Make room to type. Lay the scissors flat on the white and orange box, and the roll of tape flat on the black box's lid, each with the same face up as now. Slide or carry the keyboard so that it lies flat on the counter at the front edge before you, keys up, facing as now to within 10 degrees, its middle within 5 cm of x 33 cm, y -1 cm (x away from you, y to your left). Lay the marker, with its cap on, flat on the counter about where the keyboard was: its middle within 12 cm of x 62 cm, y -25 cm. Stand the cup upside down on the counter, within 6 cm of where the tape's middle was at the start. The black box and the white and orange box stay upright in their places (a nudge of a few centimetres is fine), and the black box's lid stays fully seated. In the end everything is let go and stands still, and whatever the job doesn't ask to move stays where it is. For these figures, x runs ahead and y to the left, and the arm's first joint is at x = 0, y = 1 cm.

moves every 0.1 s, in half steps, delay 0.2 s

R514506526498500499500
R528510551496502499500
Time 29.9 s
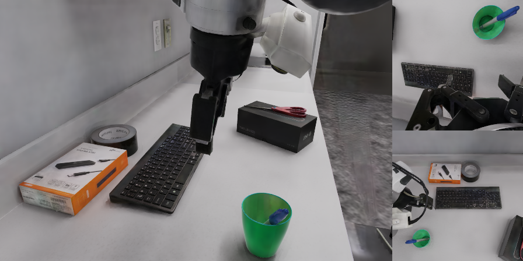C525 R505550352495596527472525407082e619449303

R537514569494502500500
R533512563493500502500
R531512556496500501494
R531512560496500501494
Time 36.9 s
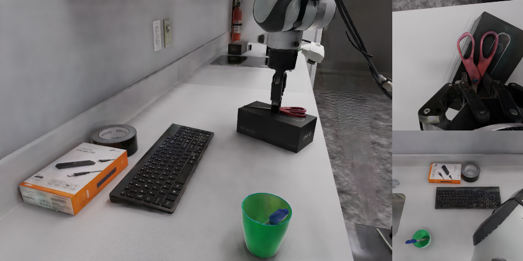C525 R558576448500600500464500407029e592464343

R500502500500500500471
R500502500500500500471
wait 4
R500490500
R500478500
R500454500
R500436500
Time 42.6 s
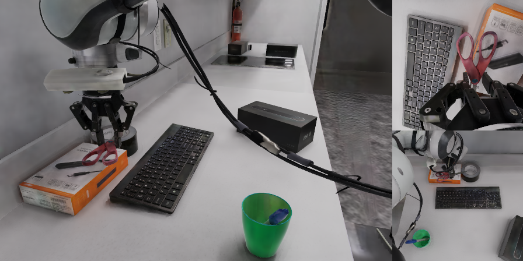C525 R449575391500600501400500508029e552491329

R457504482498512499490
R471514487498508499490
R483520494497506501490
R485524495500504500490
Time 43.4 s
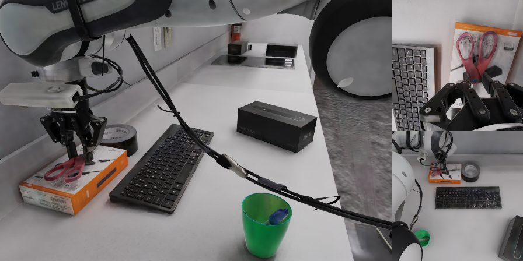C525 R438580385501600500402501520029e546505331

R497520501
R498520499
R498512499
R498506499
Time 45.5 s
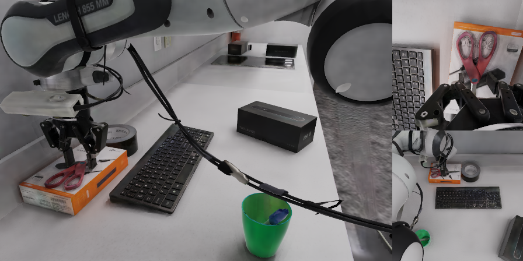C525 R438584385500600500402500521045e546506331

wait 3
R504472512502496501500
R509444522504490501500
R516448538506478500500
R521476542510468502500
R520508550511464504500
R522510551511462504500
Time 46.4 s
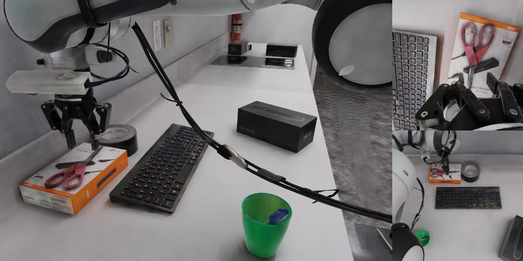C525 R440575391499600503400499508045e547503332

R524498551511464504500
R523500553511464504500
R522506551511462504500
R521504552511464504500
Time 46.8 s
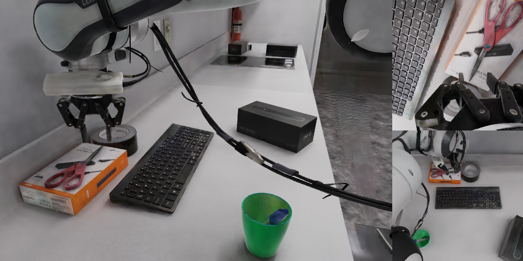C525 R444576404493599511403496477045e551496333

R521502552511464506500
R524502551511464506500
R524502551511462504500
R522502551511462504500
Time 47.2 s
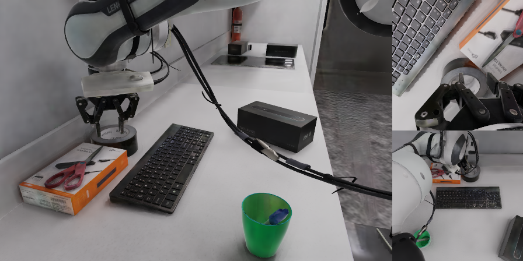C525 R448577415486598516413495451045e554492336

R518504545509466503505
R516504538507472505505
R513502528505478504500
R506498513503488503500
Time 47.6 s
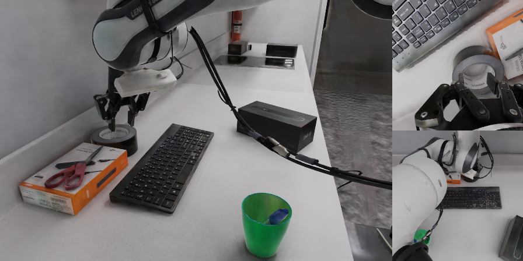C525 R452578426479596519428498431050e558490340

R507498511504490501500
R505500510504488501500
R509502516504490501500
R510500514502490501500
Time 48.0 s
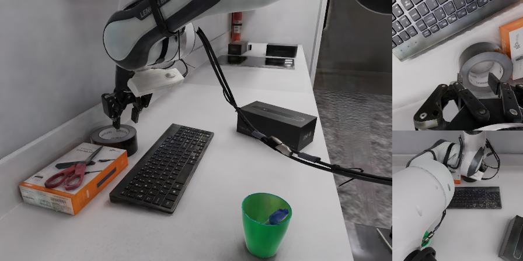C525 R453578429476595520434499425050e559490343

R504498508502490501500
R504500508502490501500
R506500513504490501500
R504502508501494503500
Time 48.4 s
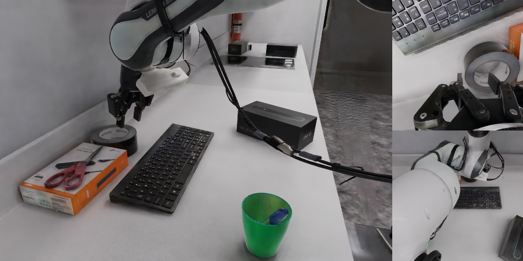C525 R455578432474595520440500420050e561490344

hold
R499500496
hold
hold
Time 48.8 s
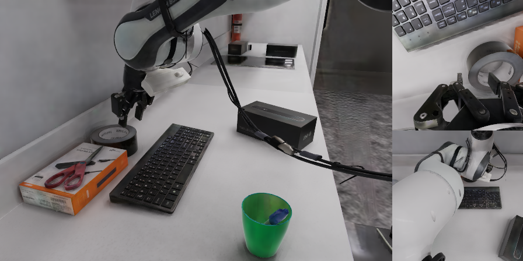C525 R455578433472594519442500419050e561490345

hold
hold
hold
hold
R494520506
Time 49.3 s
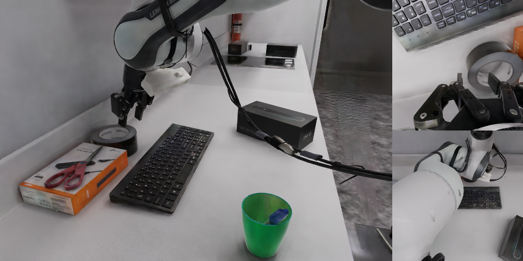C525 R455578433472594519442500419050e561490345

R489538513
R481554517
R481552517
R486534510
R489522507
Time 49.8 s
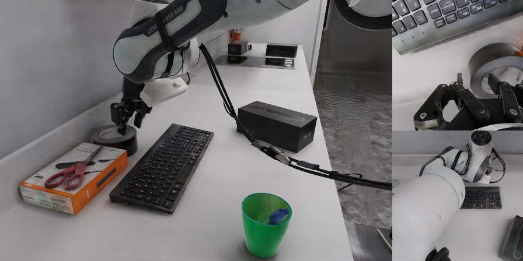C525 R453588435473594520442500419050e559496347

R494510504500500500460
R495504502500500500460
R497500501500500500460
R498500499500500500463
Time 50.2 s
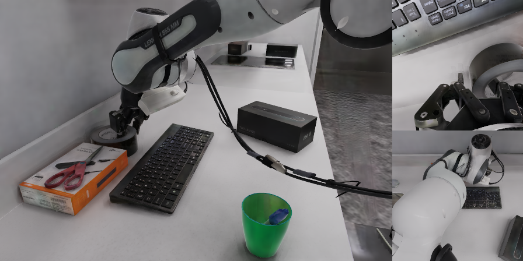C525 R452591436472594520442500418037e558499348

R500502500500500500472
R500502500500500500475
R500502500500500500475
R500502500500500500475
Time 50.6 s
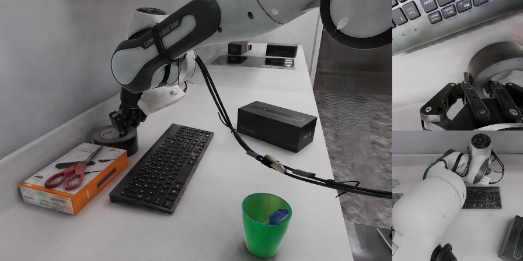C525 R451590436472594520442500418026e558498348

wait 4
R504480501
R508456503
R509436503
R510428502
R506462500
R503488499
hold
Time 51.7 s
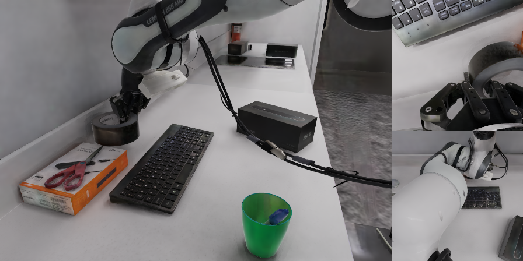C525 R453579436472594520442500419026e560495348

R497492501
R499490502
R499490502
R500494500
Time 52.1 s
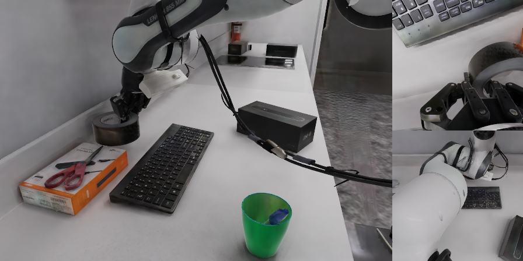C525 R453580436472594520442500418026e560494347

hold
hold
hold
R528492504
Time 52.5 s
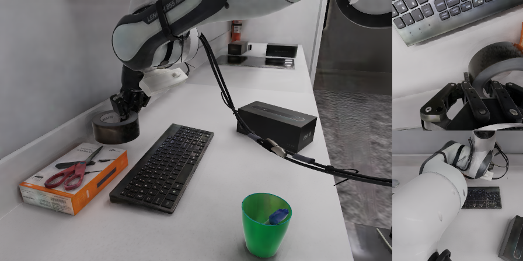C525 R453579436472594520442500418026e561492347

R556486510
R574482512
R571484509
R562488505
R563486508
